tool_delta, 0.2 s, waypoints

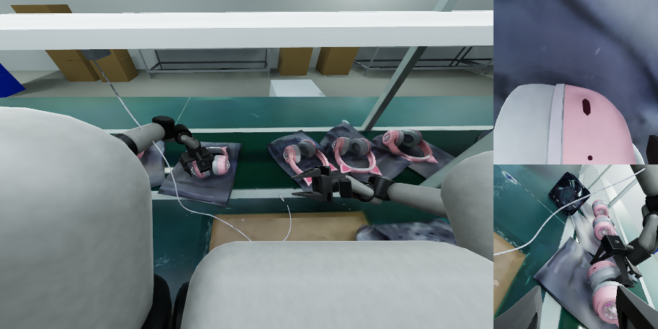R 142 373 270, -100 5 -6, -8 -69 72, 44. L -207 510 452, -1 99 -10, -83 -6 -55, 80. Base. Camera 552, 0 72 69, 100 0 0

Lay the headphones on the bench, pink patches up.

R500500500500500500501 L500500500500500500498 B500500500
